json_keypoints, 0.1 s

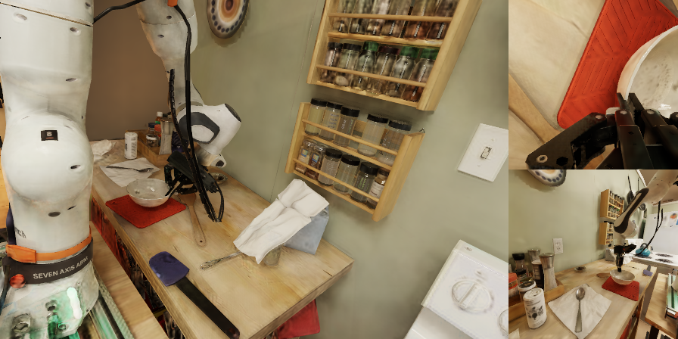R 336 188 64, -30 36 -88, -55 69 47, 7. Camera -83 -518 522, 69 62 -37, 71 -68 19
{"arm": {"points": [372.0, 144.5, 170.2, 343.2, 178.6, 58.0, 328.5, 197.1, 70.6]}}

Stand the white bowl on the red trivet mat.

{"arm": {"points": [369.0, 145.3, 156.3, 338.0, 182.0, 45.9, 326.7, 195.6, 55.4]}}
